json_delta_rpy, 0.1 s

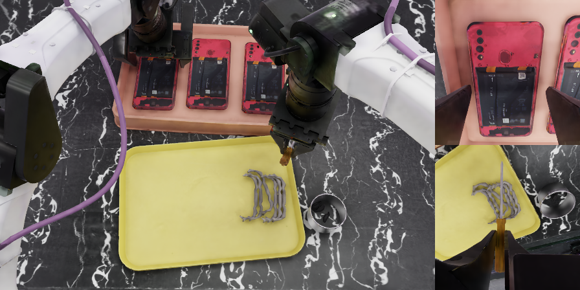R 273 -117 139, 15 -8 -99, -41 -91 1, 10. L 498 110 52, 42 -2 -91, -3 -100 1, 90. Camera -6 -7 710, 44 0 -90, 1 -100 0

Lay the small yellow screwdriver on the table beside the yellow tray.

{"right": {"position": {"x": -3.0, "y": 12.0, "z": -1.1}, "rotation": {"roll": -0.6, "pitch": -1.5, "yaw": 2.1}, "grip": 0.00}, "left": {"position": {"x": -0.4, "y": 3.1, "z": 10.5}, "grip": 1.00}}
